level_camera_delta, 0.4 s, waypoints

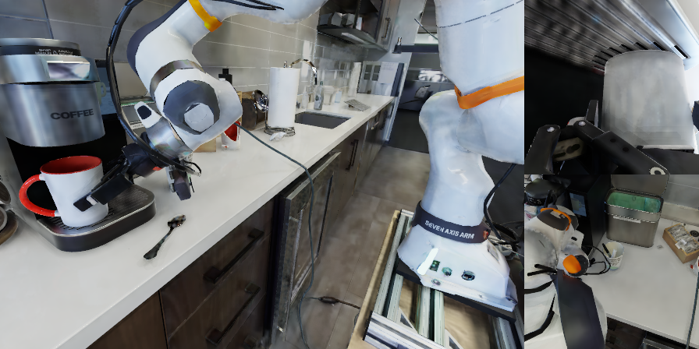R -326 253 429, -80 54 -26, 31 0 -95, 88. Camera 342, 2 41 91, 100 -6 0

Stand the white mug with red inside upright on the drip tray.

R576455524499499502501
